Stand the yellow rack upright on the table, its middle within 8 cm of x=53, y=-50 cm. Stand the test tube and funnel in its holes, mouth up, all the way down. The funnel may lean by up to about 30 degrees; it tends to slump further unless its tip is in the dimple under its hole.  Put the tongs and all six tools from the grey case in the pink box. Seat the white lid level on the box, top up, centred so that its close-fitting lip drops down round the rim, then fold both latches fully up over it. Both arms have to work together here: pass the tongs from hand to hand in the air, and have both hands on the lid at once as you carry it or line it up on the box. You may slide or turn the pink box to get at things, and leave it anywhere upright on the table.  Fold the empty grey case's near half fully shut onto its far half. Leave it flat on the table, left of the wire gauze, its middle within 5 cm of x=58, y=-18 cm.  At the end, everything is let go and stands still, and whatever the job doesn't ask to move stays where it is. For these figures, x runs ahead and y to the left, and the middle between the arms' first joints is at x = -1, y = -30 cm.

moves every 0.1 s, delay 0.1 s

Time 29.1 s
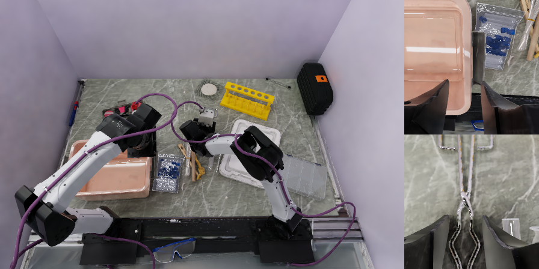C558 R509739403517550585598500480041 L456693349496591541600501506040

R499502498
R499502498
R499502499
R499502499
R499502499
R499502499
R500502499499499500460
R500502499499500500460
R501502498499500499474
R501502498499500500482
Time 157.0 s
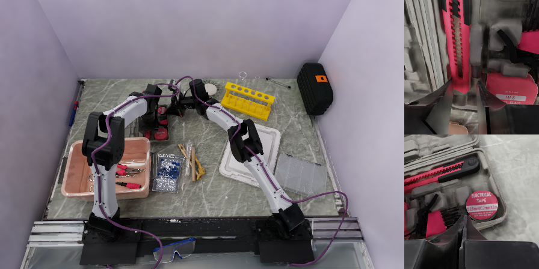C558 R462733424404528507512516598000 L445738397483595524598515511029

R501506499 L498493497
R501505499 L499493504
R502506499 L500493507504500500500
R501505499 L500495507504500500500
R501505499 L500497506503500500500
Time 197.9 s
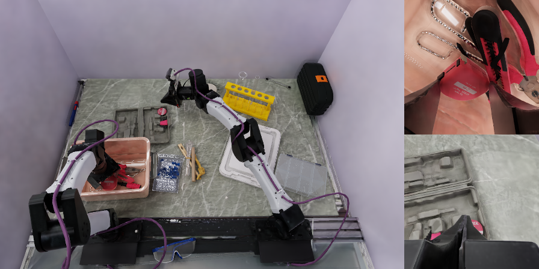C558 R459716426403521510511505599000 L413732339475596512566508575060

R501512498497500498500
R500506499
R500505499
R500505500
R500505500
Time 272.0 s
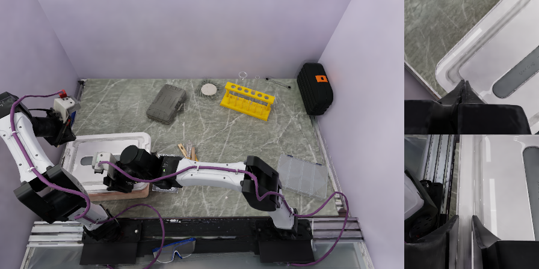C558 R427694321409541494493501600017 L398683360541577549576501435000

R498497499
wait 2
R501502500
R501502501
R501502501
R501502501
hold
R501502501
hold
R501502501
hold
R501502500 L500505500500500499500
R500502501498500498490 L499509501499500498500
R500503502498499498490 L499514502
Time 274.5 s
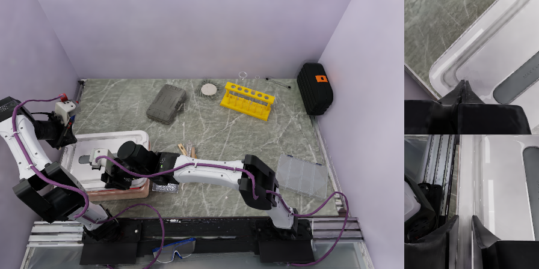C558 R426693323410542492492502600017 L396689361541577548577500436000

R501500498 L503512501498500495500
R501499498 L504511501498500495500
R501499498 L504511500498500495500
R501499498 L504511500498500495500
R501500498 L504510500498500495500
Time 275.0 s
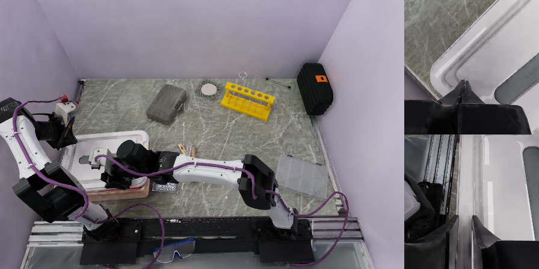C558 R426693323410543491492503600017 L396691361541577548577499436000

L503506501499500497500
L502501501
L502499501
L502498501
L501499500
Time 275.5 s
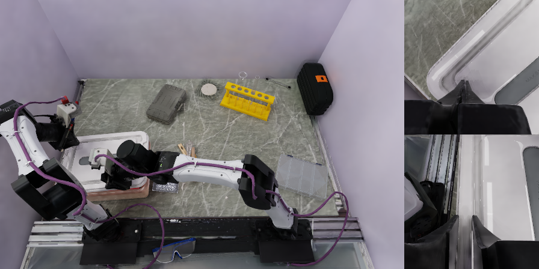C558 R426694323410543491492504600017 L397693361544577547577495436000

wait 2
R499500501 L500503500
R499500501500499501490 L500506499
R499501501 L499510499
R499501501 L499510499
R499503501 L498508500
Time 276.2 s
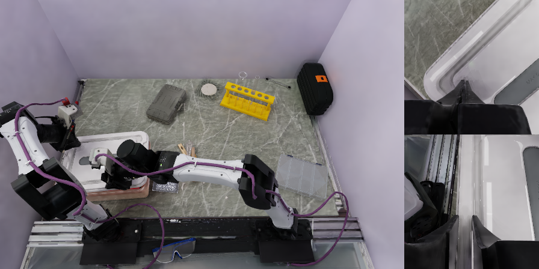C558 R426693323410543490491505600017 L397695361544577546577494436000

R498505500 L498507501
R498506499 L497506501
R498507499 L497506501501500503500
R498506499 L498505501501500503500
R499506499 L498505501501500503500
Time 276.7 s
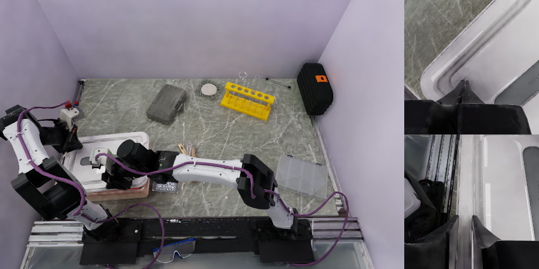C558 R426695323411544490492506599017 L397699361545576546577493436000

R499507499501499503490 L498506500501500503500
R498507500501499503490 L497506500501500503500
R498505499501499503490 L497504499
R499503499 L498504499
R499503498 L498504498
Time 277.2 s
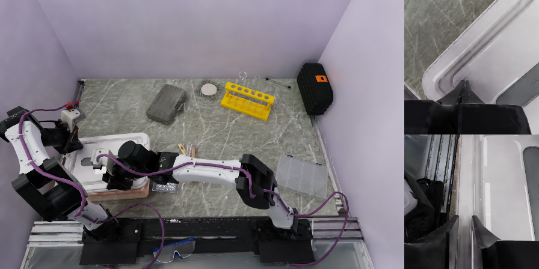C558 R426696323411544490492506599017 L397700361544576548577495436000

R499503498 L499504498
R499503498 L498504498
R499502498 L499503498
R500501498 L499503497
L499503497
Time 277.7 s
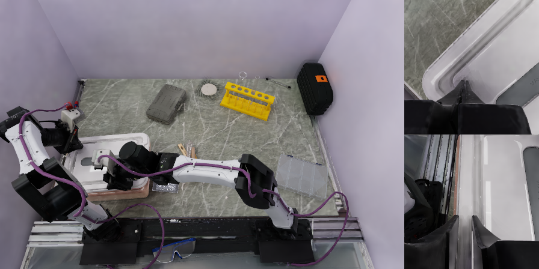C558 R426697324410542490492505600017 L397701362544576548577496436000

L499503497
L500503497
L500503497
L499502496
L499502497
R501499496 L499502495
R501499493500498499490 L500502495
R501498493 L500501494499499500500
R502498493 L501501493
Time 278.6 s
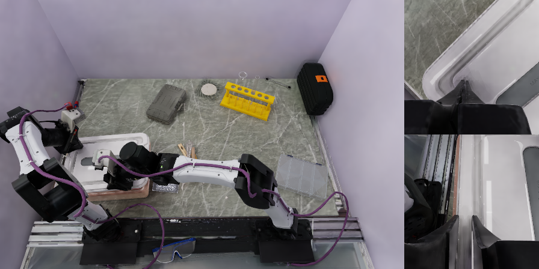C558 R426698324410542490491505600017 L397701362543576549577497436000

R503497492 L501501492
R503497491 L501500491
R504497491 L502499491
R505497491 L503498491497499499500
R505497490 L505497491
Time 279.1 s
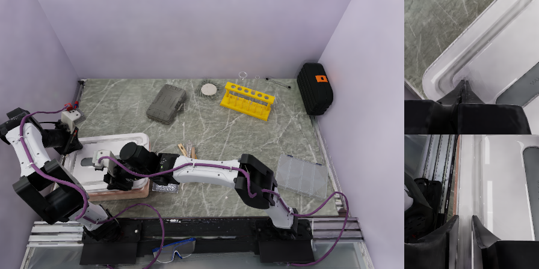C558 R426698323410542490491504599017 L397701361542576549577498437000

R506497490 L506497491
R507495490 L507496492
R508495489 L507495492
R508495489 L507495493
R509495489 L507495493
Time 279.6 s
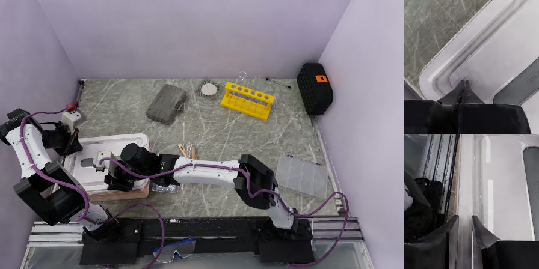C558 R426698323409541490490504599017 L397701360542577548577498437000

R509495489 L507495494
R509495489 L507495495
R509495489499500498490 L507495495
R508495489 L507495496
R508496489499500499490 L506495496501500499500
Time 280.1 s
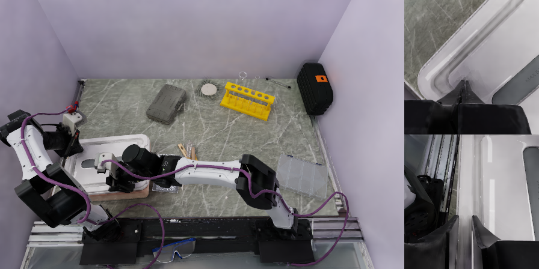C558 R427699322409541489489503599017 L398701358541578548578497437000

R508498489499501500490 L506495497502500500500
R508499489 L506496498
R507499490500501500490 L505496499503500501500
R506499491 L504496501503500501500
R506500491500501500490 L503496502503500502500
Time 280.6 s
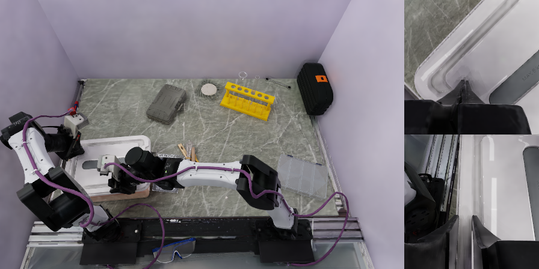C558 R428700321409539489489502599017 L399701356541578548578498437000

R506502492501501500490 L503499502503500502500
R505502492 L502501503503500502500
R504502492500501500490 L502503503503500502500
R504503492 L501505504
R504503492 L501505504
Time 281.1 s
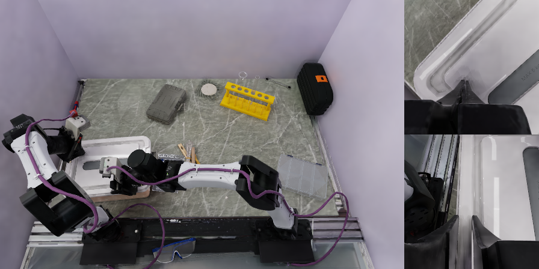C558 R428701321408537490489500599017 L400702356539578550578501437000

R504503492 L501505504
R504503492 L501505504
R504503492 L501505504
R504503492 L501505504
R504503492 L501505504
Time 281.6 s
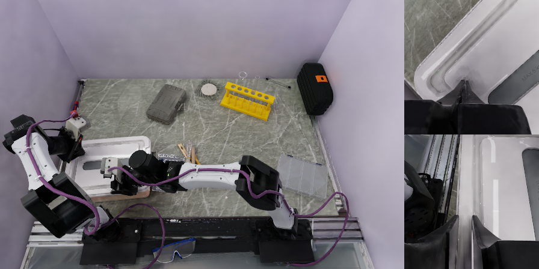C558 R428701321407536490489500599017 L400702356538577551578503437000

R504503493 L501505504
R504503493 L501505504
R504503494 L501505504
R504503495 L500505504
R504503495 L500505504
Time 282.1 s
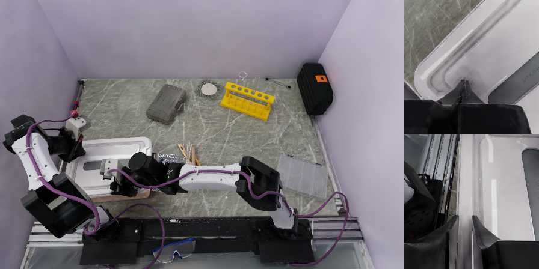C558 R428701320407536492491499600017 L400702356538577551578502437000

R503503495 L499505504
R503503496 L499505504
R503503496 L498505504
R502502496 L498505504
R502502496 L498505504
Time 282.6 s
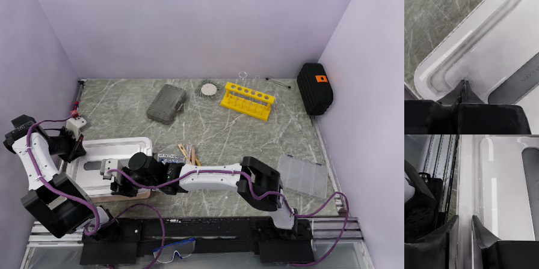C558 R429701320407537492491499600017 L401702356539577551578501438000

R501502497 L497505504
R501503497 L497505504
R501502497 L497505504
R501502497 L497505504
R501502497 L497505504
R501502497 L497505504
R501502497 L497505504
R501503497 L497505504
R501502497499499500514 L497500504
R501502497499499500513 L497496504
R501502497499499500512 L497491504
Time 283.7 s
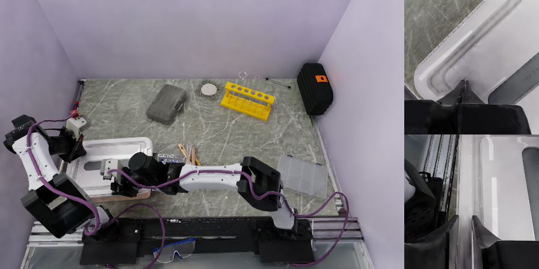C558 R429701319408538492491499600023 L401702356539577550578501438000

R498502502 L497487504
R498498502 L497483504
R498493502 L497479504
R498489502 L497470504502501502500
R498485502 L498461505504501502500
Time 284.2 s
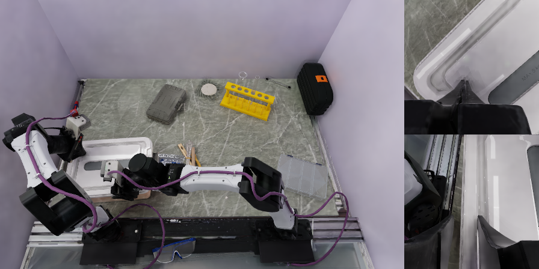C558 R430701319408539491490500600030 L400701355540579548578499438000

R496480503 L495458502506494498500
R495476504 L494460497508488494500
R494467505501500503500 L493469492509482490500
R493459505501501505500 L492471492511477487500
R494450508501503506500 L495472493514477486500
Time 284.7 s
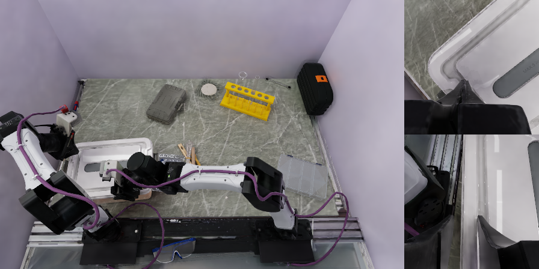C558 R431700318410543489490503599030 L396695353536578552584497447000

R496445510500506508500 L498476495514477485500
R501451517498513509500 L496479497515477485500
R505459523495521509500 L494478499516476486500
R508469529494527509500 L492477499516476486500
R510483537493532507500 L492476499517476487500
